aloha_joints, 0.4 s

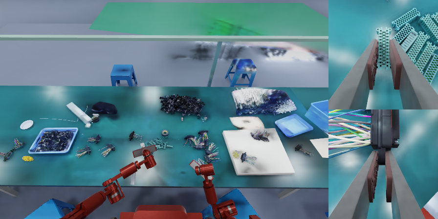R joints 129 -96 -106 -91 -20 114 53, 438 -293 49, 35 -31 -88, -72 -69 -4, 7. L joints -131 -107 149 -55 8 84 -79, 608 160 52, 54 20 -82, 35 -94 0, 12. Camera -60 -13 1259, 67 1 -74, 1 -100 0
[-2.288, -1.874, 2.599, -0.962, 0.137, 1.461, -1.378, 0.13, 2.259, -1.681, -1.851, -1.586, -0.353, 1.993, 0.921, 0.08]

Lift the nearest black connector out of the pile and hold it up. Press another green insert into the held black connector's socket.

[-2.276, -1.857, 2.608, -1.009, 0.138, 1.468, -1.356, 0.00, 2.266, -1.684, -1.881, -1.576, -0.371, 1.994, 0.910, 0.00]
